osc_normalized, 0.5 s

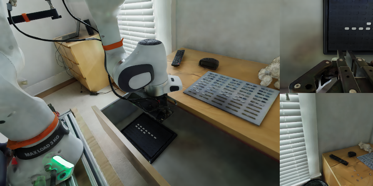R 382 -87 -65, 3 0 -100, -10 99 -1, 12. Camera 121 -403 407, 40 69 -60, 79 -60 -16

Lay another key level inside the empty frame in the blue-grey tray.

[0.205, -0.206, 0.469, 0.001, 0.007, -0.006, 0.73]
